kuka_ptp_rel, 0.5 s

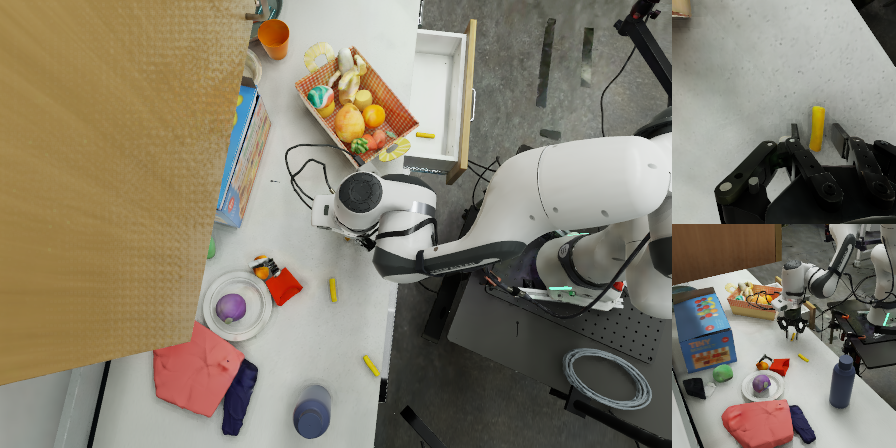R joints 16 16 1 -126 0 142 -47, 531 162 14, -1 0 -100, -89 45 1, 42. Camera 496 343 995, 8 -18 -98, -91 -41 0

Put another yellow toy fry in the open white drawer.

PTP_REL {A1 0.01, A2 -0.03, A3 0.00, A4 0.02, A5 0.00, A6 -0.05, A7 0.01}
GRIP(41.0)
